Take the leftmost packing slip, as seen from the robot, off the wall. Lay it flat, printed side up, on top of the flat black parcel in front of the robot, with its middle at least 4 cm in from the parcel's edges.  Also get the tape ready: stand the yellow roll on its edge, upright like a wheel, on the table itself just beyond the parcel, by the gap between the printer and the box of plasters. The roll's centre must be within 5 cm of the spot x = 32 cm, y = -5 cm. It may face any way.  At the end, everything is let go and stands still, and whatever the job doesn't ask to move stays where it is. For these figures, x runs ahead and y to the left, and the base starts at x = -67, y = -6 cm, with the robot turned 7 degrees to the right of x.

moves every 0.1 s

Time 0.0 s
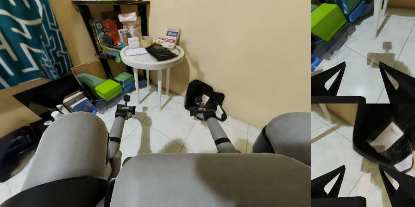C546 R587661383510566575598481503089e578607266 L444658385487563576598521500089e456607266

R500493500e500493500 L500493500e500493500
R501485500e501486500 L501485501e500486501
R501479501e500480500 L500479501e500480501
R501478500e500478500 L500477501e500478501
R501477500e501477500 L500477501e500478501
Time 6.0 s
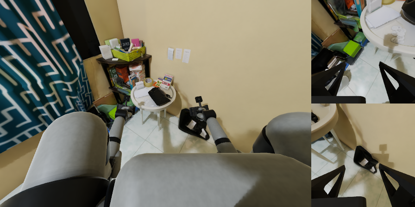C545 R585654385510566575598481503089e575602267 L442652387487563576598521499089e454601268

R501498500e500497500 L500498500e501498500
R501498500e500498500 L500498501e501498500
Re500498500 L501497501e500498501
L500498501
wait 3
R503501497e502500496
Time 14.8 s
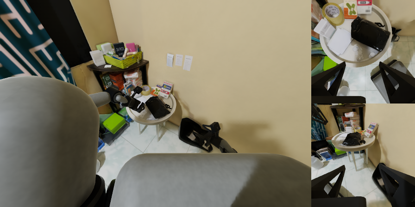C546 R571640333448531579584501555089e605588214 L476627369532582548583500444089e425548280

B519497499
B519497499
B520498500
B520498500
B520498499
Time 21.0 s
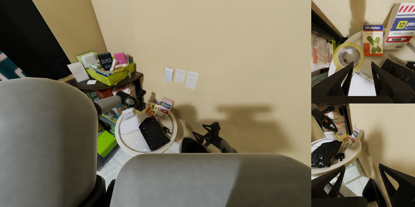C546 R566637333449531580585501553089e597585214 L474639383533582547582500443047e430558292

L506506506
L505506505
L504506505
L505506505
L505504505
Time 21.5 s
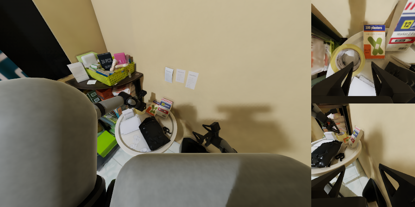C546 R566637333449531580585501553089e597585214 L475642385533582547582499443047e433560294

L504501503
L503500501
L502500500
L502500500
L502500500
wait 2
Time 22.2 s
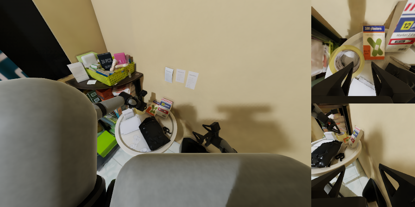C546 R566637333449531580585501553089e597585214 L476643386534582547582499443047e434560294

hold
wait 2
L501507504
L503513507
L505515505500500500500
L507512503
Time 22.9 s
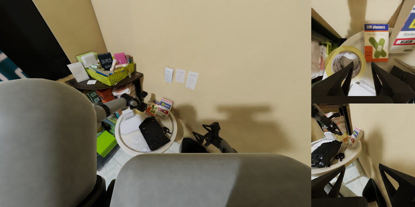C546 R566637333449531580585501553089e597585214 L477647388533582547582499443047e437563296

L504508503
L502506503
L502506503
L502504501
L502504500
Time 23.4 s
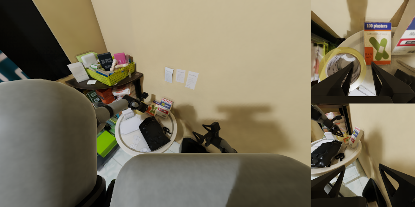C546 R566637333449531580585501553089e597585214 L478651389533582547582499443047e440565297

L501505500
L501506500
L500504499500499500460
L501500500501500500460
L500498501501500500467
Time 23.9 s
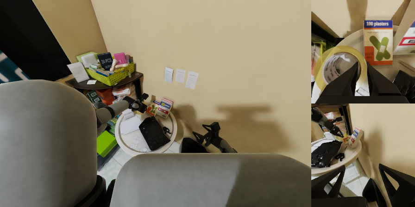C546 R566637333449531580585501553089e597585214 L478653389534581547582499443022e441566297

L499499500500500501479
L499499500500500501479
L500498500500500501479
hold
hold
L498500500
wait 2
L500488500
L499478500
L500465502502495493490
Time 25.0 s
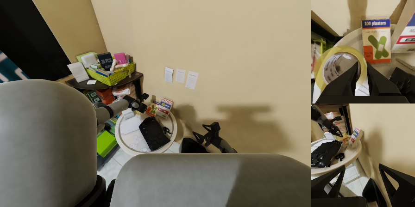C546 R566637333449531580585501553089e597585214 L478650387533582546583498444022e439564296

L500457505503489487490
L497457500503487486490
L493463494502487487490
L493474492502487486490
L493481495502487486490
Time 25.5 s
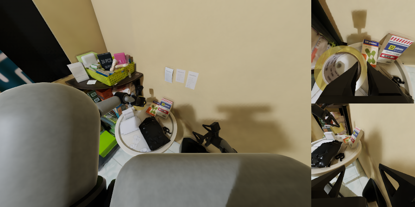C546 R566637333449531580585501553089e597585214 L478631387540571558590479463022e428562288

L494485497502487486490
L495485498502487485490
L495487498503487485490
L495487499503487486490
L494489499502487486490
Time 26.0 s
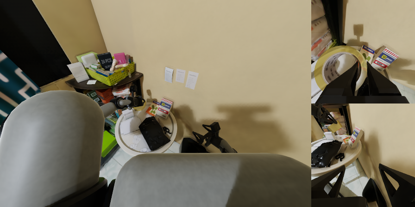C546 R566637333449531580585501553089e597585214 L477626386542560568589460480022e424566281

L494490500502487485490
L494491502503487485490
L494492503503487485490
L494493504502487485490e499504494
L494494505502487485490e500502495
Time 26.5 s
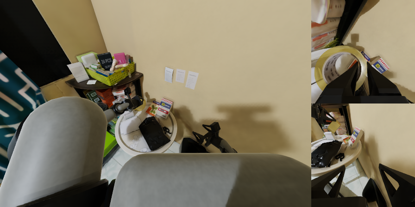C546 R566637333449531580585501553089e597585214 L474623386538546580577436500022e423571276

L492493507503487486490
L493495507503487486490
L494495507503487485490
L498494506503487484490
L497494507503487484490e505507498
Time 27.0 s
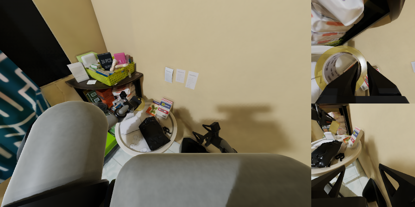C546 R566637333449531580585501553089e597585214 L469623389527537589558420515022e425576273

L497494507504488484490e505506500
L495494508504488485490
L494496507504487485490
L493498506504487484490
L494501504504487484490
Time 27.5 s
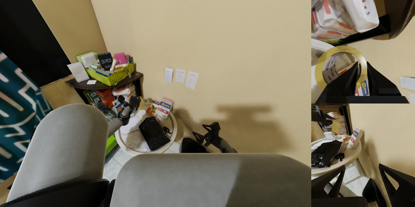C546 R566637333449531580585501553089e597585214 L466623391515527595532408521022e429582271

L493503503503486485490e511512497
L494504503503486485490e513512498
L494502504504488486490
L495503504504490487490
L494503502503491490490
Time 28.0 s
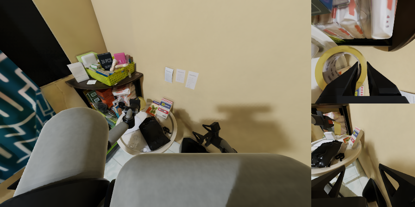C546 R566637333449531580585501553089e597585214 L464627392502523597506403522022e435589269

L495503501502492492490
L494502502503492492490e519516493
L495501503503492492490e522517493
L498502502503493492490
L502502500501496495490
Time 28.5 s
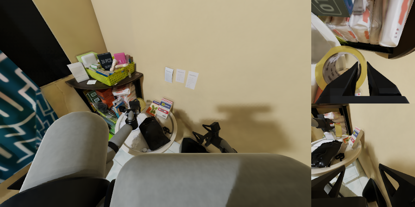C546 R566637333449531580585501553089e597585214 L462631392493522597492403521022e442595266

L499497501
L496494503
L497494503
L497494503
L498495502
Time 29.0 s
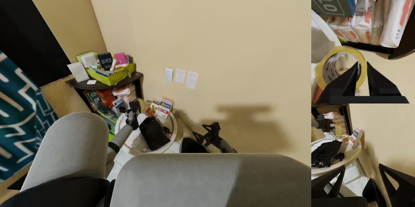C546 R566637333449531580585501553089e597585214 L462631392492522597491403521022e443596266

L499496502
L500497501
L500497501
hold
hold
L500505501501501501490
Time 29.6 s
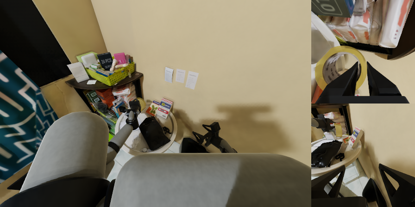C546 R566637333449531580585501553089e597585214 L462630392492520598490402519022e443596266

L500510502
L501513502
L501511501e512506499
L502508502e512506499
L503508500
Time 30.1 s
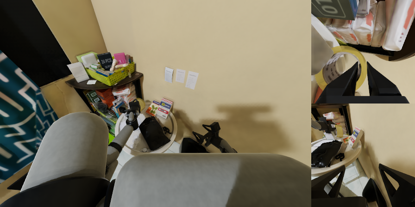C546 R566637333449531580585501553089e597585214 L460633394491518598491402517022e447597267

L504511498
L503509498
L503507498
L504507499e508504498
L504504499e507504498
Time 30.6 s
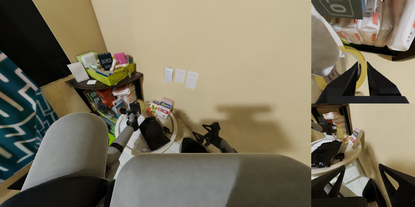C546 R566637333449531580585501553089e597585214 L461636394492519598491402518022e448598267

L503504498
L502505497
L502504497
L502504497
L502503498
L502501499
hold
L501501499499500500540
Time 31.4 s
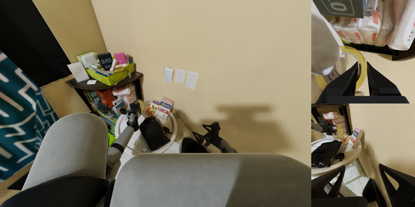C546 R566637333449531580585501553089e597585214 L461637394492519598491402518024e449598267

L500500499499500500540
L500500500500500500540
L500499500500500500531
L500500500500500500517
L499499500500500500509
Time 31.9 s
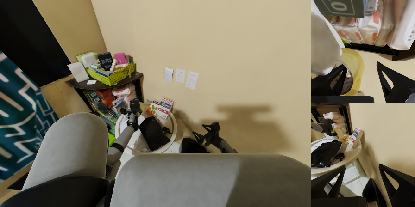C546 R566637333449531580585501553089e597585214 L461637394492520598491402519076e449598266

hold
hold
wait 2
L496499487
L492498474
L487502465
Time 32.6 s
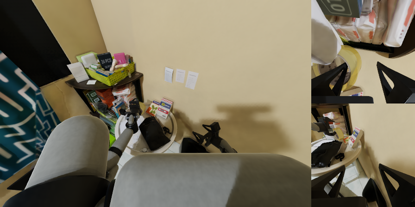C546 R566637333449531580585501553089e597585214 L461634388493517598491402517076e447599261

L484507463
L486504464
L487502465
L488488470e491498468
L491474475e490496472
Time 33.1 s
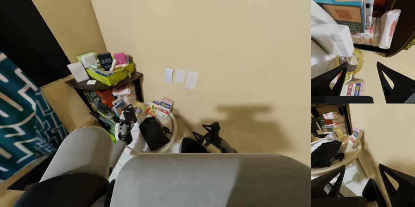C546 R566637333449531580585501553089e597585214 L455634374493519598491402519076e441599246

L494457481
L494452483
L495471490
L499495495
L499507497
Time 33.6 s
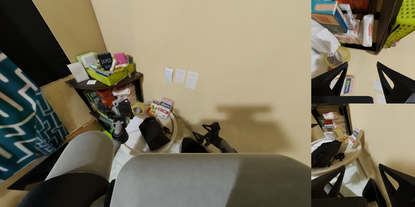C546 R566637333449531580585501553089e597585214 L453615369493517598491402516076e436597240

L499505497
L499504498
L499503498
L499502499
hold
